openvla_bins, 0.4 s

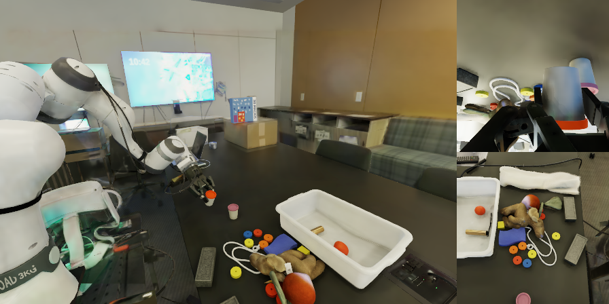R -84 211 849, 58 79 -22, 61 -24 75, 42. Camera 553, -5 -95 -30

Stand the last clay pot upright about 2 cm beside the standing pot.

138 151 127 107 139 101 6
